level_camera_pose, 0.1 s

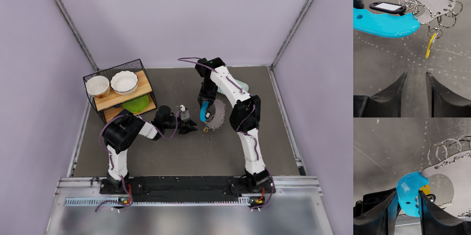R 119 839 535, 0 100 -2, 95 -1 -32, 29. L 67 897 449, 98 20 9, 9 -1 -100, 25. Camera 960, -3 87 49, 100 3 0
R530710384500600498595499468029 L517724362598520509509499400025

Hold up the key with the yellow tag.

R530710384500600498595499468000 L520725361598519505505499400024
